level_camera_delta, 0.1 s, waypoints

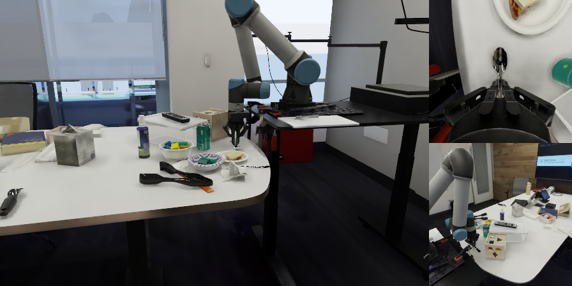R 100 452 1540, -1 100 0, -99 0 -17, 9. Camera 478, 0 29 96, 100 1 0

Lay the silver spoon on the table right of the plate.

R500484499500499500491
